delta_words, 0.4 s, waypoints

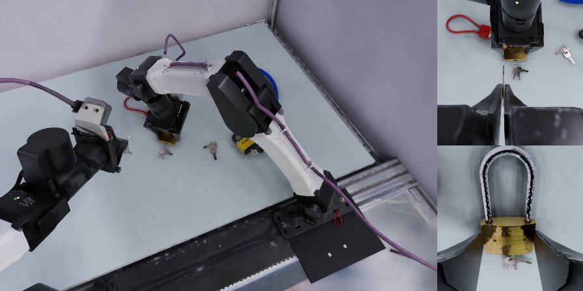R -158 683 453, 9 97 24, 96 -1 -29, 57. L -225 523 326, 28 36 89, 95 0 -30, 1. Camera 700, -1 86 51, 100 1 0

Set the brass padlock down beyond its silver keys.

R left 5 up 60 near 2 tipaway 4 cw 1 tipleft 10 close 41 L right 0 close 1
